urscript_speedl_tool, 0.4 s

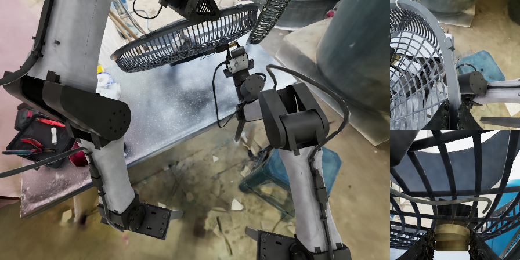R 92 415 527, -21 -40 89, 95 -31 8, 30. L 20 224 395, 75 64 18, 41 -23 -88, 8. Camera 557, -9 89 44, 99 10 0

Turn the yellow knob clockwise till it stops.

speedl(in_tool([0.004, 0.001, 0.000, 0.21, -0.07, 0.60]), a=5) # right
rq_move(185) # right
speedl(in_tool([0.000, 0.000, 0.000, 0.00, 0.00, 0.00]), a=5) # left
rq_move(255) # left
